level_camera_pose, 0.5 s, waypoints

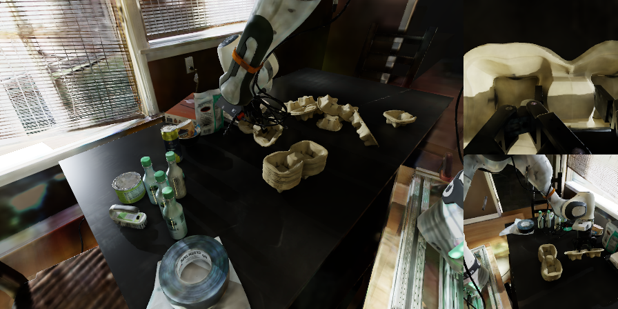R 94 434 776, 32 93 20, -51 -1 86, 56. Camera 540, -2 58 81, 100 4 0
R524608444532593520449499586056

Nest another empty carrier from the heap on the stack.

R524607443533593520450499586016
